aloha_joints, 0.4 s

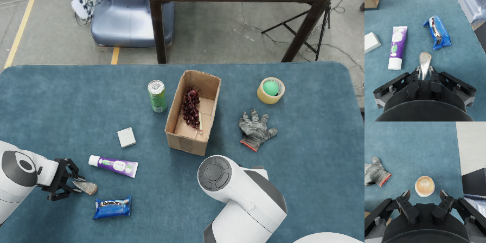R joints -25 -1 43 -156 -36 144 91, 359 -187 92, 2 -38 -93, -100 -5 0, 85. L joints 44 16 -21 -148 -28 146 103, 365 341 25, -7 -42 -90, -99 16 0, 27. Camera 255 -7 871, 39 2 -92, 6 -100 0
[0.771, 0.285, -0.366, -2.579, -0.487, 2.546, 1.798, 0.31, -0.439, -0.022, 0.758, -2.728, -0.627, 2.507, 1.595, 1.00]

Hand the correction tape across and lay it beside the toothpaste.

[0.771, 0.270, -0.368, -2.589, -0.488, 2.543, 1.792, 0.00, -0.439, -0.022, 0.758, -2.728, -0.627, 2.507, 1.595, 1.00]
